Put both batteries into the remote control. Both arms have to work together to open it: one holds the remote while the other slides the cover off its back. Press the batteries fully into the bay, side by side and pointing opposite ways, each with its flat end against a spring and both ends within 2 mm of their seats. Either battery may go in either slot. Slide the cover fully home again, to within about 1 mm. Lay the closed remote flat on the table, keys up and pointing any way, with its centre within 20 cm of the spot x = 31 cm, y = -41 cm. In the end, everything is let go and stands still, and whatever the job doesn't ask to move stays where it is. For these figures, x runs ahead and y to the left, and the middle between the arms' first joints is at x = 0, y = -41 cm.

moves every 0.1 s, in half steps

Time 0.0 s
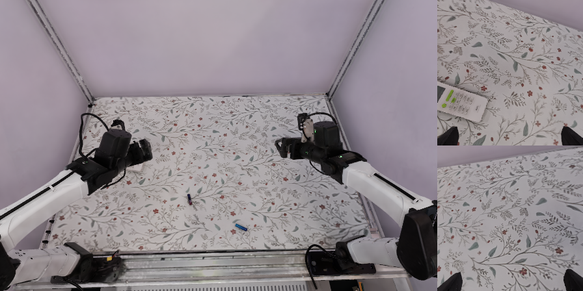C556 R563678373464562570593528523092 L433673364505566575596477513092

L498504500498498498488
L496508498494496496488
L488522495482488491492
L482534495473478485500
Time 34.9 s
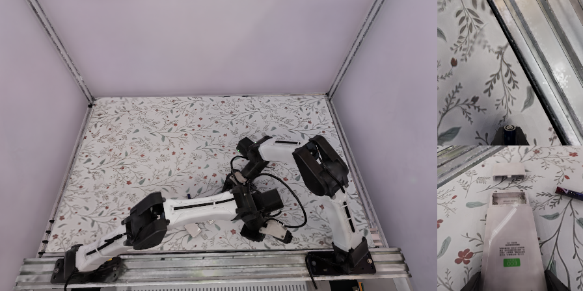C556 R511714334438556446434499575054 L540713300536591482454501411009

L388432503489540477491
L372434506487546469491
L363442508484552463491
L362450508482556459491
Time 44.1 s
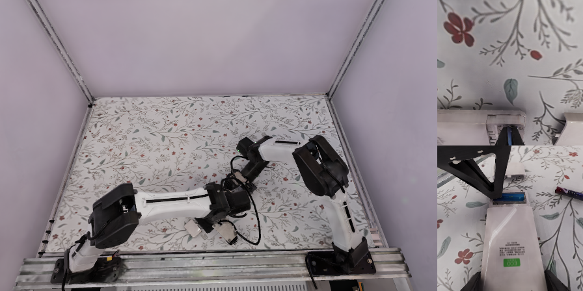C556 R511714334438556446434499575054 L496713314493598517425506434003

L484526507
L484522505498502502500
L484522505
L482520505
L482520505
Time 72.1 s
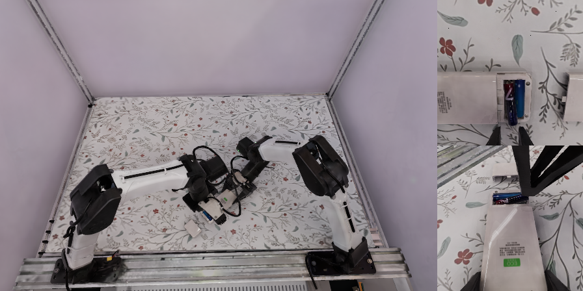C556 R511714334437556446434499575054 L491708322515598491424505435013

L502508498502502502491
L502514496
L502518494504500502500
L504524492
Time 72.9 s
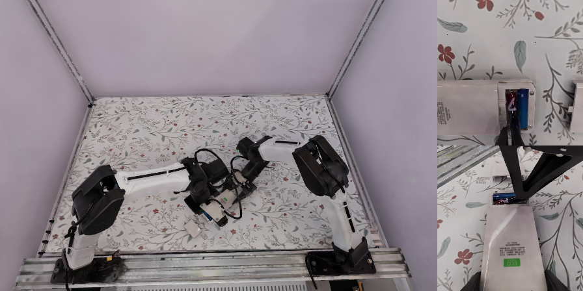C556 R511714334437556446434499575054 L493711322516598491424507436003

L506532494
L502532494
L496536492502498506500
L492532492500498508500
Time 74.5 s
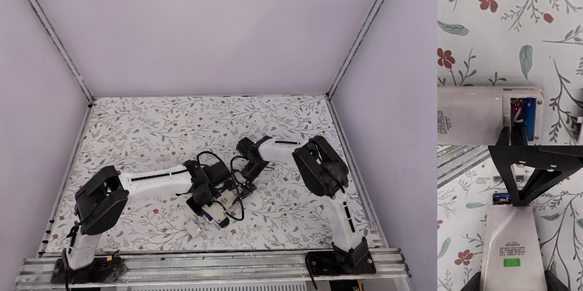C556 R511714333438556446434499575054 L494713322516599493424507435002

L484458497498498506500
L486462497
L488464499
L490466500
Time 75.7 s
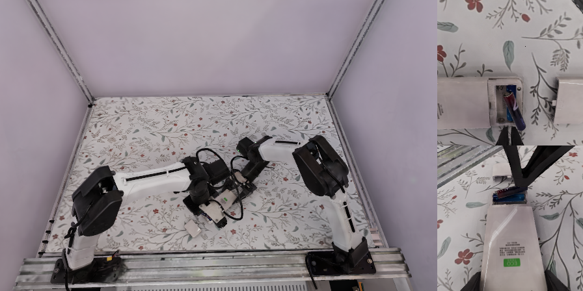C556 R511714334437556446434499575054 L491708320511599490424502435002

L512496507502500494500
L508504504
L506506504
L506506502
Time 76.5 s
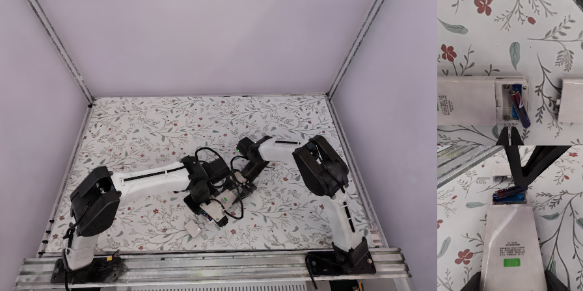C556 R511714334437556446434499575054 L492707321513599492424505435002

L498506500
L498506498
L498508498
L498508498
L502506498498498498522
L506506500498496494522
L508504498495484486515
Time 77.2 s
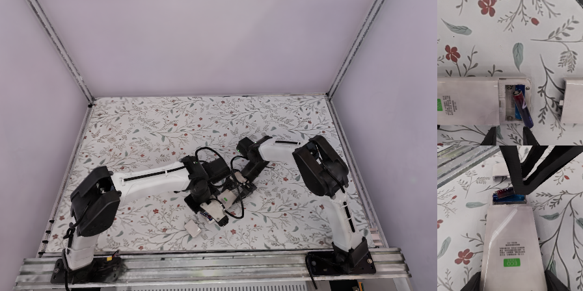C556 R511714334437556446434499575054 L493707321515599492425506434023

L506502496489472479500
L496502492481458473500
L492488490478448465500
L492478492482450465500
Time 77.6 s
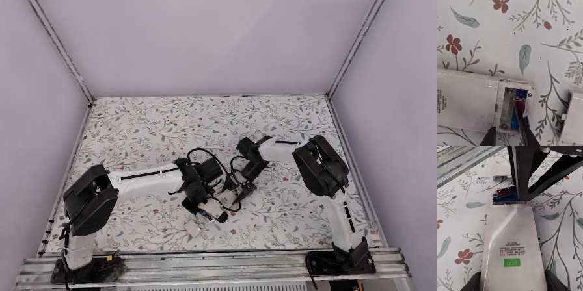C556 R511714334437556446434499575054 L491710321522597489436506423023

L492484492483456467500
L498498492489474479500
L498512490495488488500
L498514492496496494500
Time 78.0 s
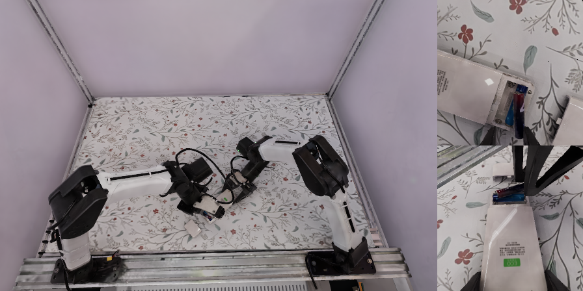C556 R511714334438556446434499575054 L490710321534593488450507413023

L496516490
L493516488
L489518487
L487516487
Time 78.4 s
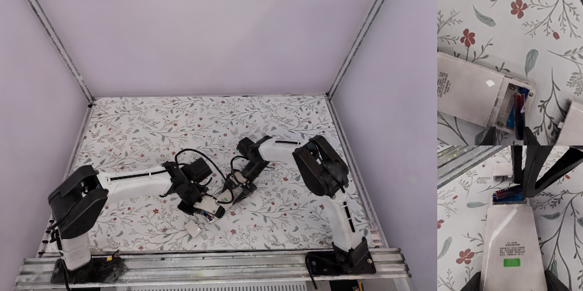C556 R511714333438556446434500575054 L490711321536593488451508413023

L487516487
L487516487
L487516487
L487516487
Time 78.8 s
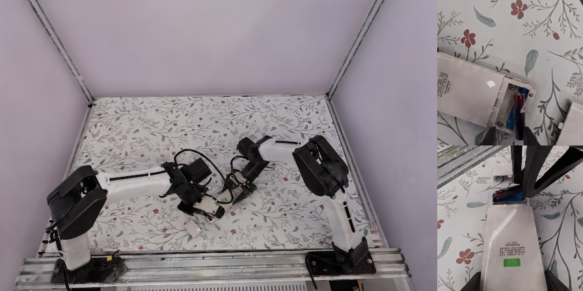C556 R511714333438556446434500575054 L490711320537592489451509413023

L488516489496498504500
L488516489496498506500
L490512494498498506500
hold
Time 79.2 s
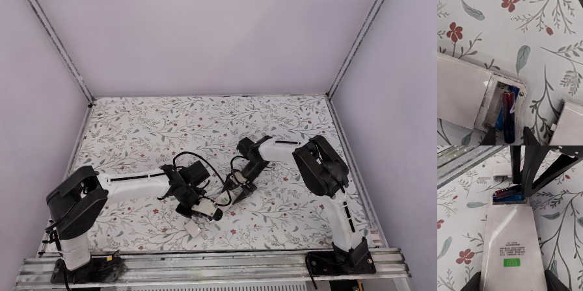C556 R511714333438556446434500575054 L489713319536593487452506413023

L502498502
L502496502
L502496504
L502496502
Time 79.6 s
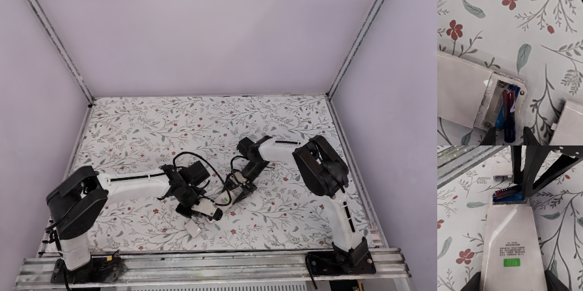C556 R511714333438556446434500575054 L488713319535593487452506412023

L502496502
L504496502
L504496504
L506494504
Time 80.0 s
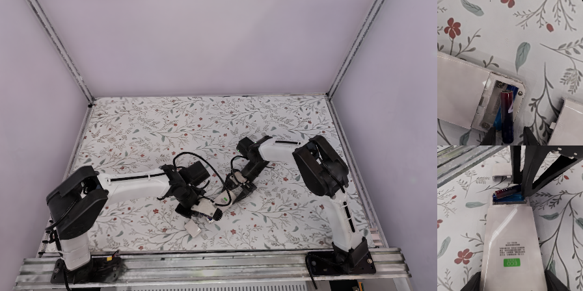C556 R511714334437556446434499575054 L488713319534593487452506412023

L506494504
L506496500
L502498498500500502500
L500500496
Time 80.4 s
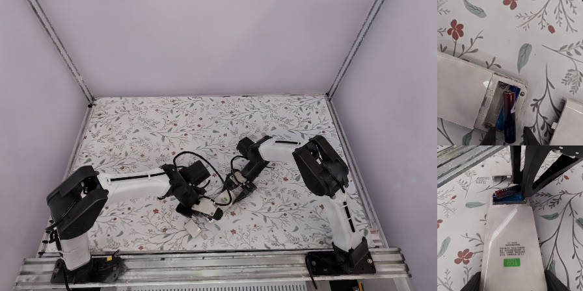C556 R511714334437556446434499575054 L488713319534593487452506412023

L500502496
hold
L500502496
L502500496
L502500496
L502500496
hold
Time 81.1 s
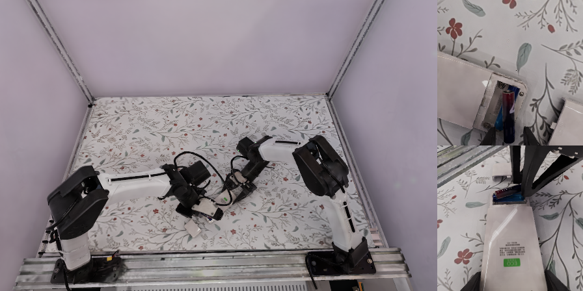C556 R511714334437556446434499575054 L488713319534593487452505412023

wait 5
L498498500
L498498500
L498496500
hold
hold
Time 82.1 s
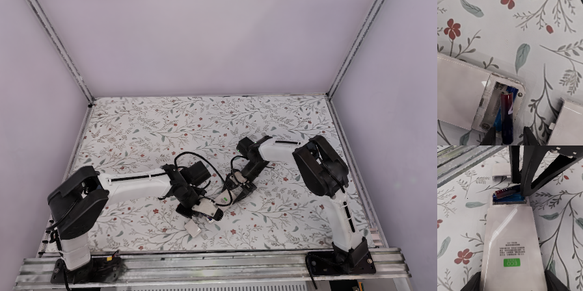C556 R511714334437556446434499575054 L488713319533593487452505412023

L500496502
L502496502
L502496502
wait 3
L500498500500500500476
L500498500500500500476
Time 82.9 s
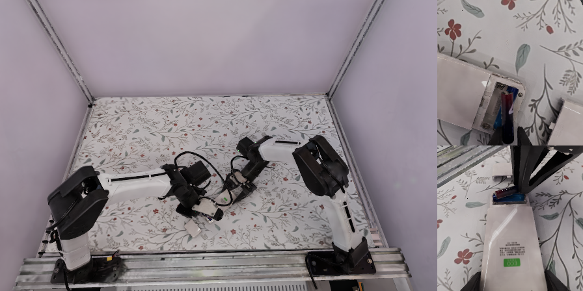C556 R511714334437556446434499575054 L488713319533593487452505412011

L500498500500500500487
L500498500502500500492
L500498500502500500492
L500498500500500500492
L498498500
L496496498500500502492
L488488499506506510492
L482480503511512521492
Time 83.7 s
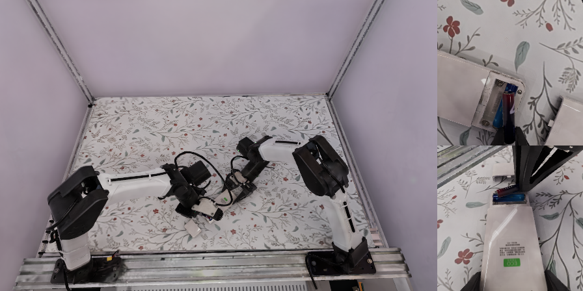C556 R511714334437556446434499575054 L488712319531594488452504412009

L480474509520528533492
L477474513530542543492
L481488513532550550492
L479506513529552555492
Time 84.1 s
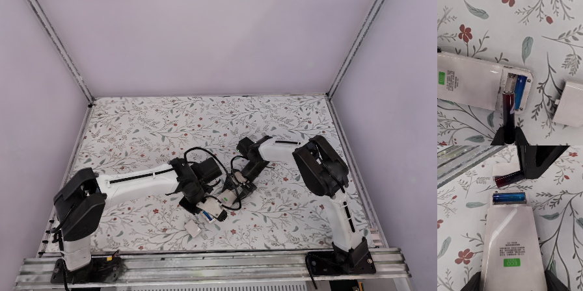C556 R511714334437556446434499575054 L490705322520598497440510421009

L484522509520542547492
L490524510514532535492
L490522508507520520492
L494518504503512512492
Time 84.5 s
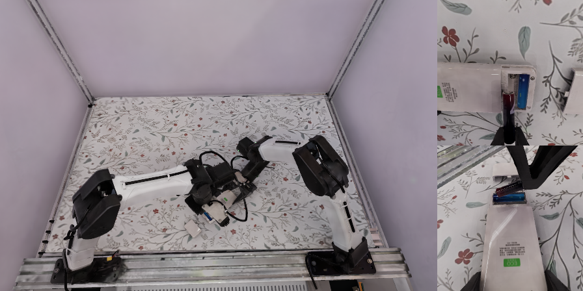C556 R511714334437556446434499575054 L491706323506600505426507433009

L494516502500508508492
L496516500500506506492
L494516498498504506492
L492516498498504506492
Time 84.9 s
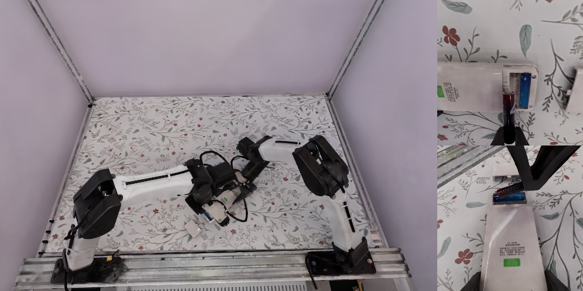C556 R511714334437556446434499575054 L491706324506600505426508434009

L492516498498504506492
L492516498498504508492
L494516498500504506492
L494512498
L498504498
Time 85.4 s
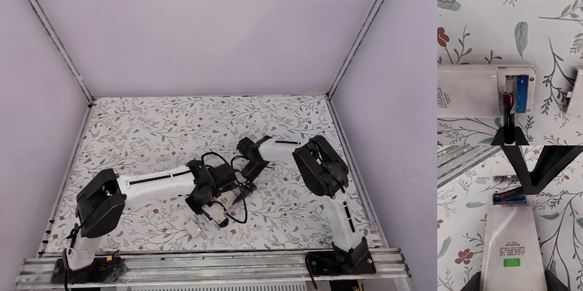C556 R511714334437556446434499575054 L491708324503600504424505435009

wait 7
L502502500
L500506498498498498492
L500512496
L500516494
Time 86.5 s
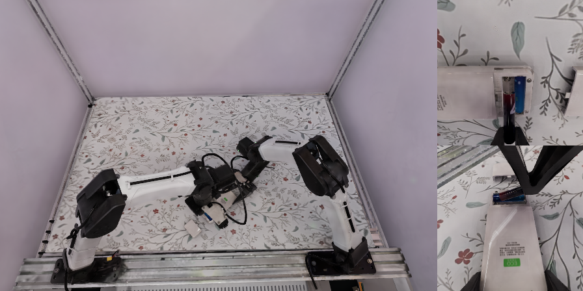C556 R511714334437556446434499575054 L490709323502600504424504435009

L504518496
L508516496498498496492
L510518496496498496492
L506518496
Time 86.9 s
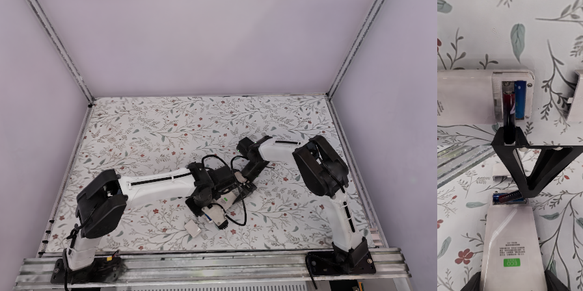C556 R511714334437556446434499575054 L491710323503600505424506436009

L504516498494498498492
L502516498494498500492
L500514496494498500492
L500514496494498500492
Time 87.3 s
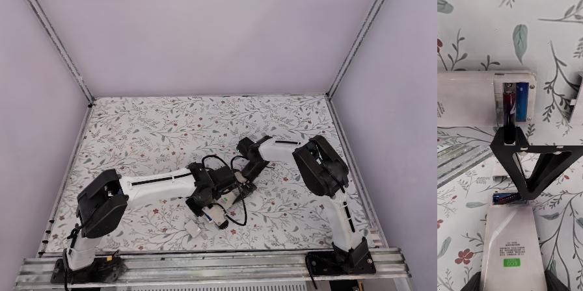C556 R511714334437556446434499575054 L491711323503600505424506436009

L502512496494498500492
L500512496494498500492
L500510496494498500492
L502506498
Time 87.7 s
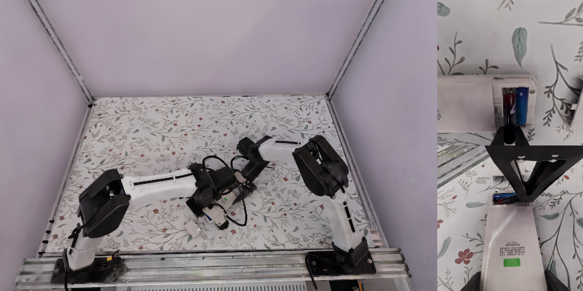C556 R511714334437556446434499575054 L491712323503600504424505435009

hold
hold
hold
hold
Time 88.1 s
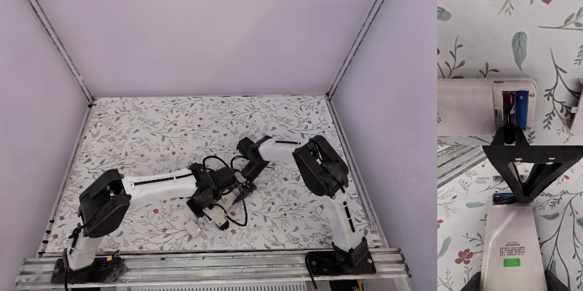C556 R511714334437556446434499575054 L491712322504600503424505435009

hold
L500500502500498500514
L500500502500498500506
L500500502500498500505
L502496502
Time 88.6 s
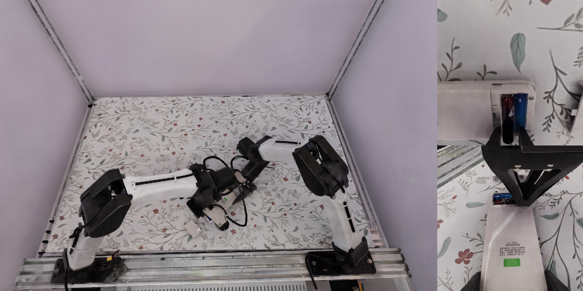C556 R511714334437556446434499575054 L491713322504600502424504435015

L502494504
L502494504
L502494504
L500490500
L498488498498500498500
L500480498492502492500
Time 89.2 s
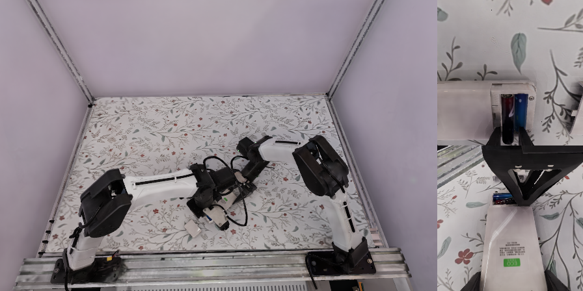C556 R511714334437556446434499575054 L491713322504600501424504435015

L502472496485502487500
L504470500481502481500
L506468506481504475500
L506470506489504479500
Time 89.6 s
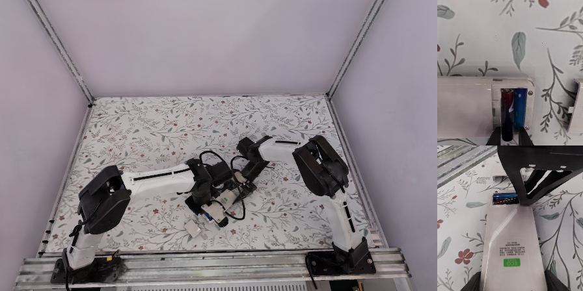C556 R511714334437556446434499575054 L491713322508599492426501432015

L504472504495504484500
L504474498499506488500
L502474496500506490500
L502476498502506490500
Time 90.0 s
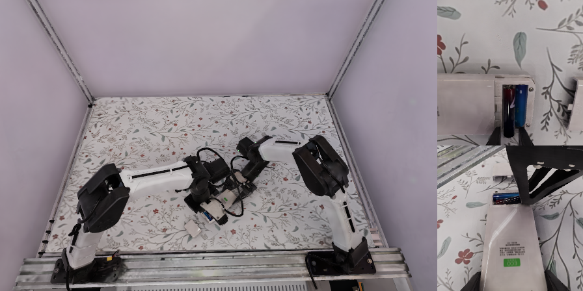C556 R511714334437556446434499575054 L491712323511599490426501432015

L500476498502506492500
L500478500502506492500
L500478498502506492500
L500482500502504492500
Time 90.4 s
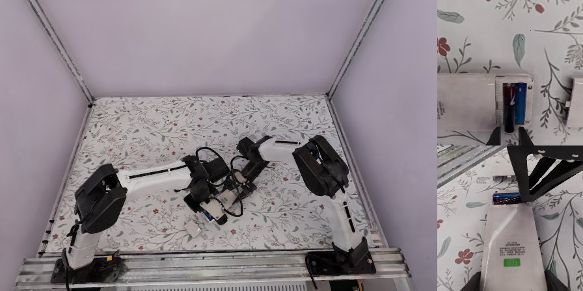C556 R511714334437556446434499575054 L491710322513599490425503433015

L500488500
hold
L500506500
L498508500
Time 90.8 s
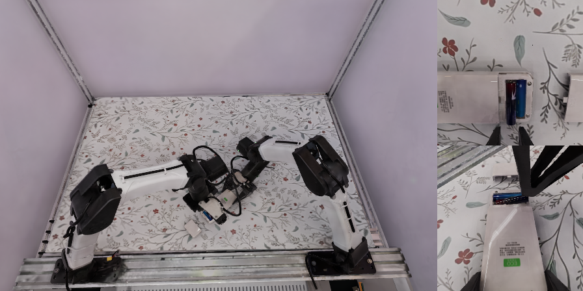C556 R511714334437556446434499575054 L491708323515598491425506434015

L498506500
L498506500
L498504500
L498504500
L498504500
L500504500
L500504500
L500506498500500502491
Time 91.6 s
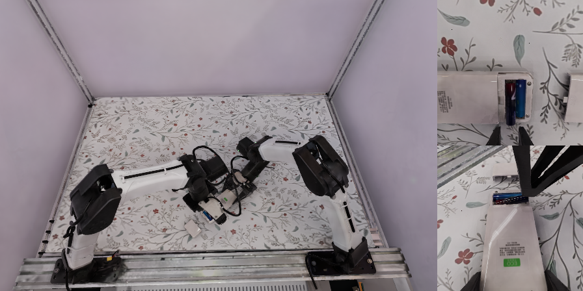C556 R511714334437556446434499575054 L491709323515598491425506434013

L502508496502502502491
L502512494
L504518492
L506524490
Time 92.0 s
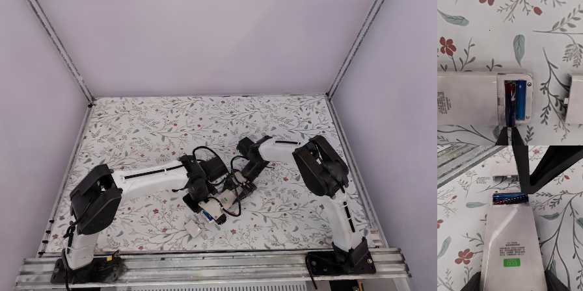C556 R511714334437556446434499575054 L491709323515598491425506434003

L509526488
L511528488504502502500
L511530486
L511532484
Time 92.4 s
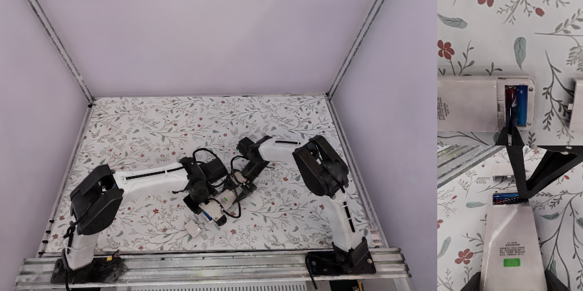C556 R511714334437556446434499575054 L492711322517598492424507435003

L509534486
L504534490
L500538490502498506500
L498536490500498508500
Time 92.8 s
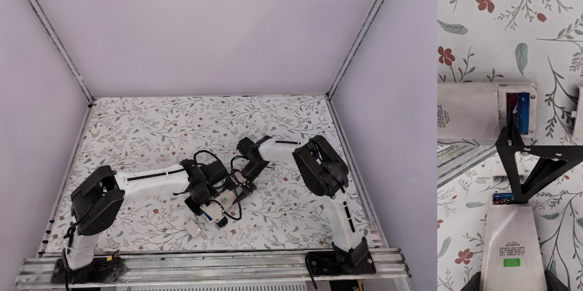C556 R511714334437556446434499575054 L493712321518598492424509435003

L496536490500498510500
L494534490500498510500
L494534490500500510500
L494534490500500510500
L494534490500500510500
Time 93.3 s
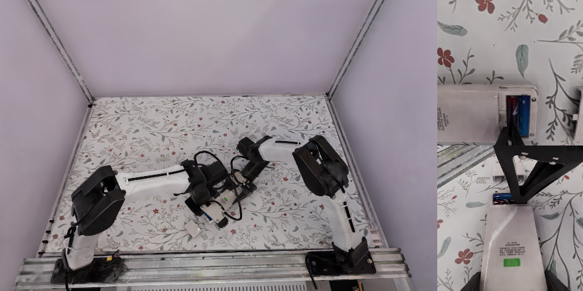C556 R511714334438556446434499575054 L493713321517598492424508435003

L488528489497498512500
L480516489497498512500
L476502489495498514500
L474488491495498514500
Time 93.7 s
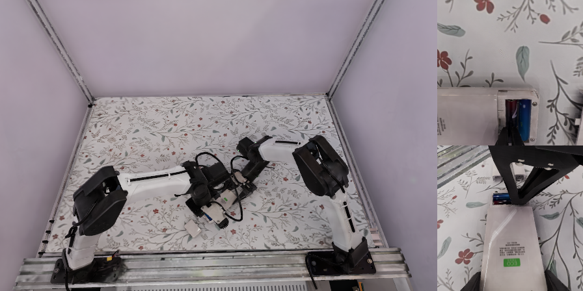C556 R511714334438556446434500575054 L493713321517598493425508435003

L478474493495500512500
L480462495498500510500
L488460499
L502456508502500498500
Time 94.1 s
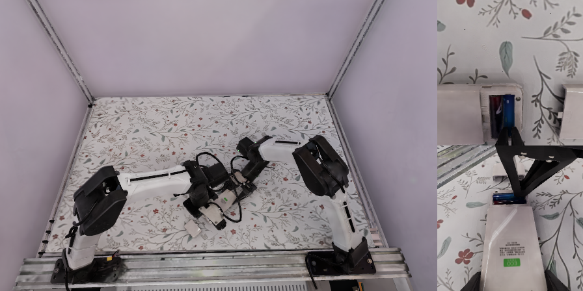C556 R511714334438556446434499575054 L490713320511599490424502434002

L509458512504500494500
L511462513504500494500
L512462511504500494500
L511462513504500494500
